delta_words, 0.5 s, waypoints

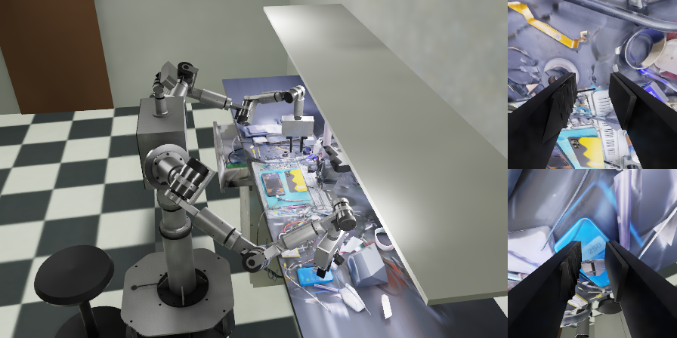R 235 1181 1121, -8 99 6, -53 1 -85, 27. L 198 1180 1893, 0 100 0, 100 0 -2, 38. Camera 1218, 0 56 83, 100 0 0

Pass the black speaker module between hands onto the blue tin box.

R down 3 near 2 tipaway 0 close 7 L right 1 away 2 tipaway 0 close 1
